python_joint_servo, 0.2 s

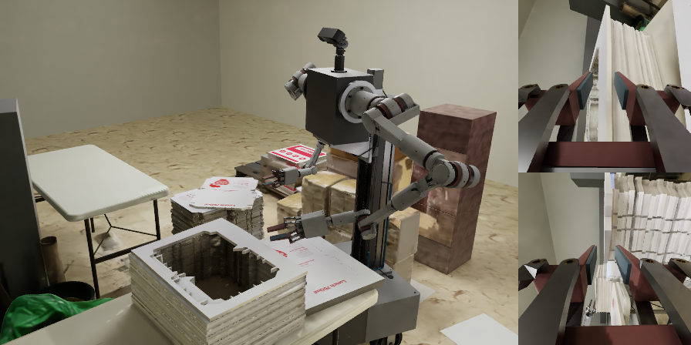R joints 50 -59 -108 -81 25 -56 86, 192 -355 106, 97 24 1, 1 -1 -100, 27. L joints -69 -11 145 -121 93 51 -61, 445 395 217, 90 -35 -25, -30 -11 -95, 32. Camera 973 1746 973, -31 -89 -34, -94 33 0
right.servo_j([0.876, -1.035, -1.890, -1.420, 0.431, -0.978, 1.495])
right.gripper.move(0.027)
left.servo_j([-1.210, -0.198, 2.535, -2.120, 1.629, 0.885, -1.057])
left.gripper.move(0.032)

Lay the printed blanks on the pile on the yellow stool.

right.servo_j([0.861, -1.026, -1.891, -1.421, 0.432, -0.987, 1.500])
right.gripper.move(0.028)
left.servo_j([-1.214, -0.198, 2.531, -2.117, 1.628, 0.883, -1.057])
